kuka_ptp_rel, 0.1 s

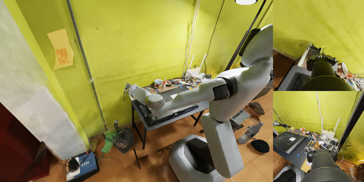R joints -130 50 108 122 51 -36 -56, 297 -442 280, 74 33 -58, 39 -92 -3, 90. L joints 18 -25 28 -65 -120 30 2, 655 446 78, 73 -33 -60, 23 -71 67, 9. Camera -306 854 926, 70 -31 -64, -40 -91 0

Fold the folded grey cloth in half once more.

L: PTP_REL {A1 0.45, A2 -0.27, A3 0.08, A4 1.25, A5 0.11, A6 0.09, A7 1.72}
L: GRIP(0.0)
